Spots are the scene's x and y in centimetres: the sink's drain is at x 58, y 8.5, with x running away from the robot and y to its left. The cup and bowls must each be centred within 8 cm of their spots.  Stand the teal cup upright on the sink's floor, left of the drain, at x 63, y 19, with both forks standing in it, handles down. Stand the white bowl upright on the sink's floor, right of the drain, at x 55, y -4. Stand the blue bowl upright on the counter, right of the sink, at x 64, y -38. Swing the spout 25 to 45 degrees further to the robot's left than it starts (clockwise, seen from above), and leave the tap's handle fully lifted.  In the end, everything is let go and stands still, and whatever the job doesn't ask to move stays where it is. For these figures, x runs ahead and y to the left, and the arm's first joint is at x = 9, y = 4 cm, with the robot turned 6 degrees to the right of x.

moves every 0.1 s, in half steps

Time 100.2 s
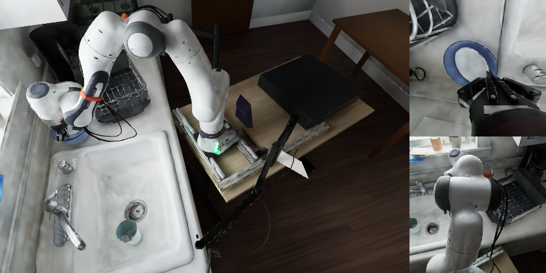C555 R337710401472595513522519404004e453593419

R517444508536466512500
R515442506536466514500
R513440507534466514496
R510438503532466516496
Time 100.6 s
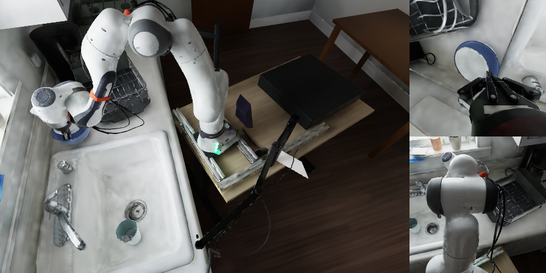C555 R340706403465590525538538415004e458588416

R510440501530468517496
R508442501528470515496
R506452497518480512496
R499462494509488509496
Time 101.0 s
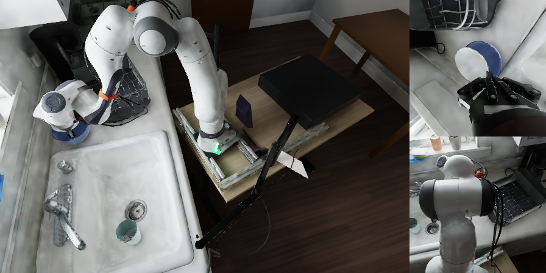C555 R342701404458585531547550428004e463585414

R493470491503496508496
R489474491499498508496
R487476490499500508496
R487478490497500508496
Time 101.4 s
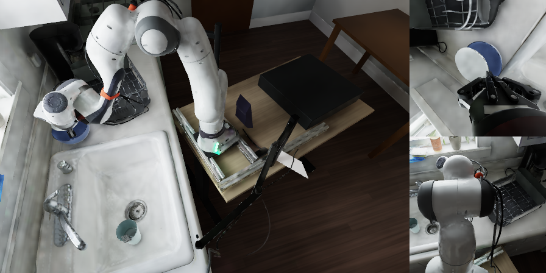C555 R342700404456584532548552429004e464584413

R489480491499500506496
R493484493
R496492497
R498498498
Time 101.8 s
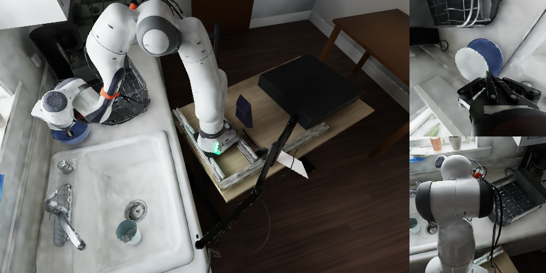C555 R341697403454583531547553429004e465583413

hold
R498504502
R498504500
R498504500
R498504498
R498504498
R498504498
R498504498
R498504498
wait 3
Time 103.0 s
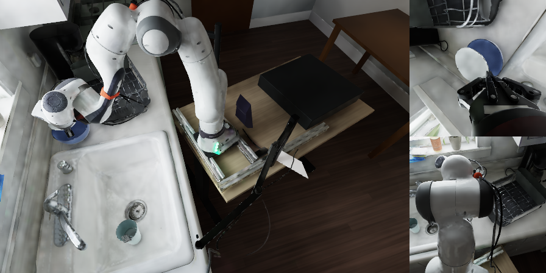C555 R341698403454583531547552429004e465584413

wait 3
R514500482
R532502466
R552504447500502500497
R573504437500504500496
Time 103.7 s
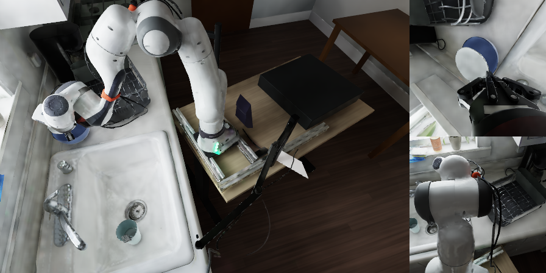C555 R342699399454583530547552429004e465584412

R585500437502506502497
R592494443504508502497
R595490450506508501496
R595488452506508501497
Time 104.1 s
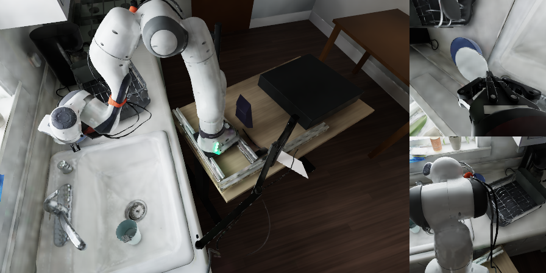C555 R353701385454584529546551427004e469581408

R595488454508508501496
R595490456508508501497
R594492457508510501496
R594492457506510501497
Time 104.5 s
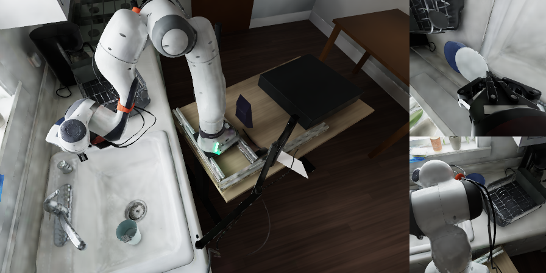C555 R364702375454583530545551427004e473579405

R592496457506510501496
R592500459506510501497
R592508461506510501497
R590516461506510501497
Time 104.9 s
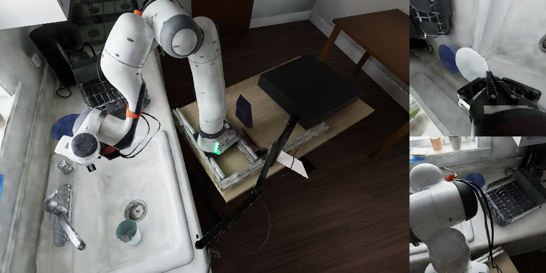C555 R374704365454583531543552426004e477578402

R587526465506510501496
R583532470506510501496
R576544475506508501497
R570554476506508501497
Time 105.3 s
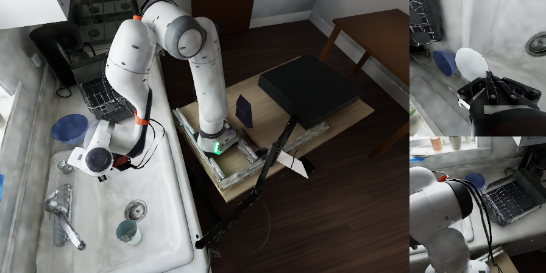C555 R385709357454583533541552425004e477578399

R562566480506508501497
R558574483506508501496
R551582488506508501497
R547586490506508501497
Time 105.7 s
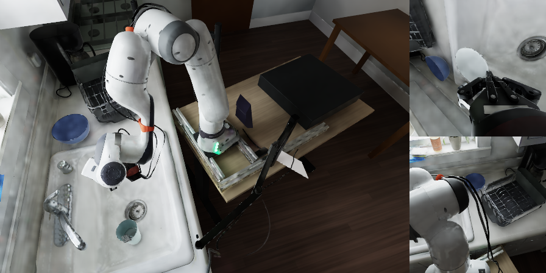C555 R393718353454582534539553425004e472581396

R541588493506508501497e449536464
R537588492506508501497e449540460
R531586492506506503497
R527586491506506503497
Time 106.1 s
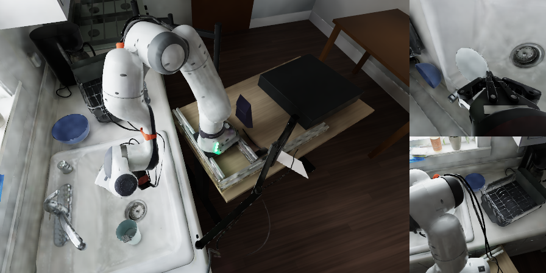C555 R401733351456582535538553424004e464587391

R523588493504506503497
R519592494504506503497
R516594496504506503497
R512594499506506503497
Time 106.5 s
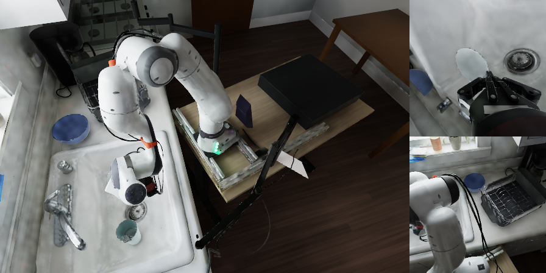C555 R405747349456582536536553423004e456595386

R504568502506506503497
R500562502506504503497
R496554502504504503497
R495550505504502503497
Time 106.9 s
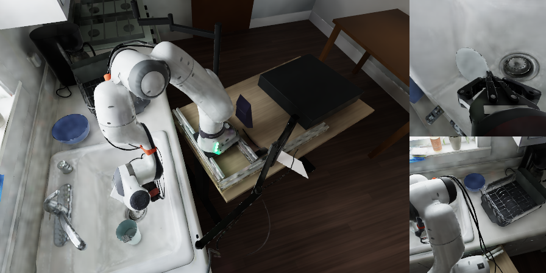C555 R406756348457582536536553423004e451601382

R495540507506502503497
R495534507506502503497
R495528507506502503497
R493524507505502505497
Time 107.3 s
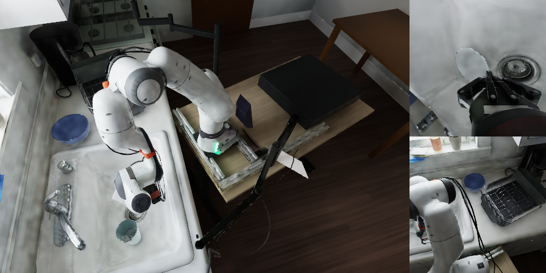C555 R407763347457583537536553423004e448607380

R493520509505502505497
R495518511505502505497
R495516511506502503497
R495516511506502503497
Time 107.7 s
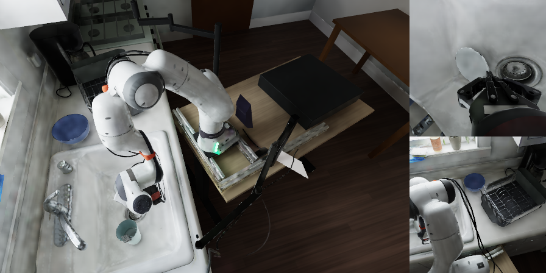C555 R407766347457582537535553423004e446609379

R495512509506502503497
R495506509506502503497
R495502511505502505497
R495500511504502503497
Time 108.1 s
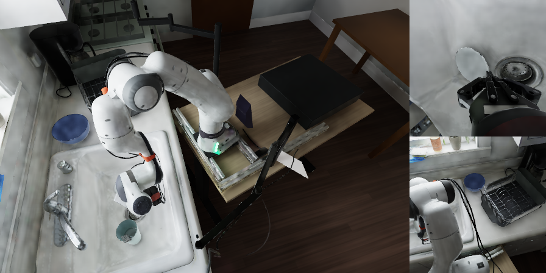C555 R406767347457582537535553423004e446611379

R497500510504502503497
R497500510504500503497
R497500510
R499500506
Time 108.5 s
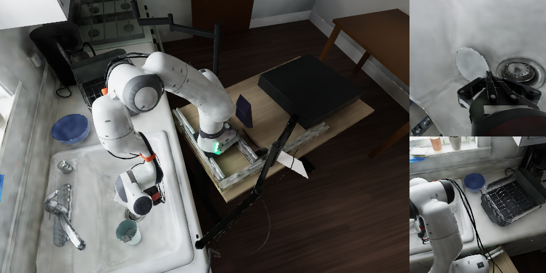C555 R406767348456581538534555424004e446611378

R498498504
hold
R500498500500500500519
R500496500500500500519
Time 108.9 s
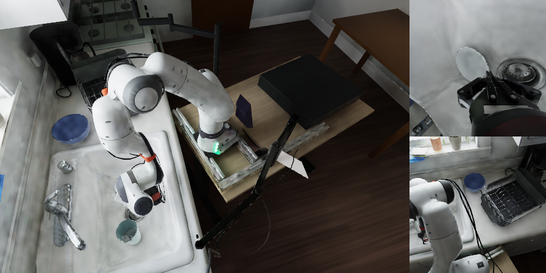C555 R406767349456581539534555424009e446611378

R500496500500500500517
R500498500500500500509
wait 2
R511478491
R522458481
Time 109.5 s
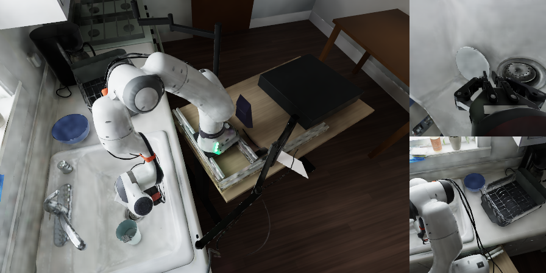C555 R406767348455581539534555424022e446611378

R524428483494500501500
R525406491490502499500
R521388506486502500500
R518382516482504498500
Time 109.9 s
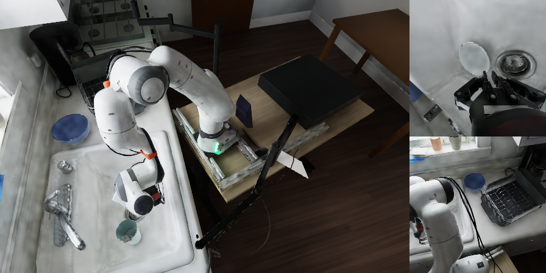C555 R406757344453581535533553422022e451603380

R512384517479504494478
R510386513477502495478
R506390501477500495480
R503394490477500495490
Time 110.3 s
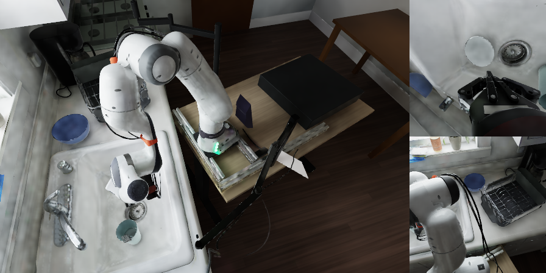C555 R404742343453584526531544416001e460591388

R502398480479500494500
R497402474479500494500
R494404470479498496500
R492406471477498497500
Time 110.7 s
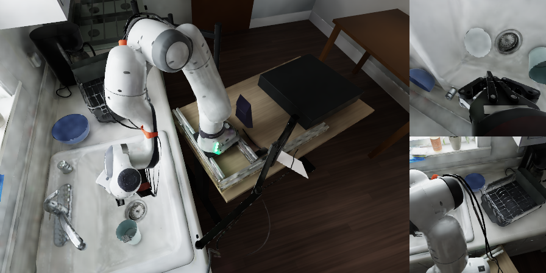C555 R401728338453586518530535411000e468584392

R490408471477498497500
R488408471477498497500
R483410472477498497500
R479410472478498499500
